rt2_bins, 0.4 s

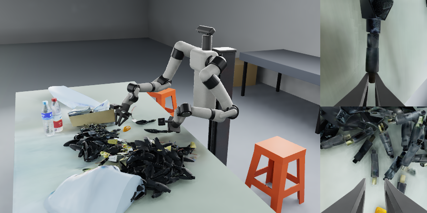R 562 -30 76, 49 26 -83, 49 -87 1, 24. L 264 86 33, 16 -64 -76, -23 -77 60, 8. Camera 903 1706 830, -32 -88 -34, -94 34 0

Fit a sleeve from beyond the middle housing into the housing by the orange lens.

0 128 128 128 128 128 128 184 126 126 123 124 131 138 255
